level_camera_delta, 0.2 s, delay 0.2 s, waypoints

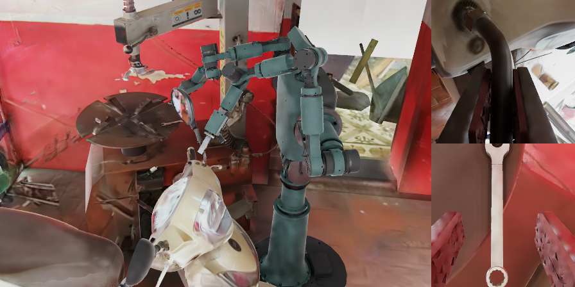R -164 1245 2262, -41 82 41, 71 0 71, 36. L -48 972 1383, -50 74 -46, -9 -57 -82, 9. Camera 1334, 0 56 83, 100 0 0

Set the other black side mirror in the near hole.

R501501499500500500499 L502500502498517500491
